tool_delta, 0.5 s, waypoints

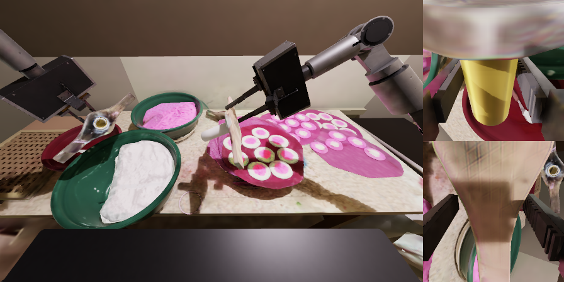R 65 221 328, -82 57 -4, -58 -82 6, 49. L -387 281 368, 7 97 23, -45 24 -86, 34. Base. Head 0 45. Camera 537, 0 71 70, 100 0 0

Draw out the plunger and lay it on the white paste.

R500500500500500500460 L385599507493491527466 B500500500
